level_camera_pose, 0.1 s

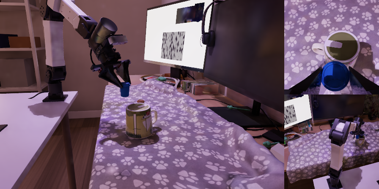R -58 138 623, 56 72 -41, -63 4 -78, 37. Camera 295, 0 27 96, 100 0 0
R486535406556572459437504422037

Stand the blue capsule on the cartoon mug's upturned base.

R485535404555572458435504424024
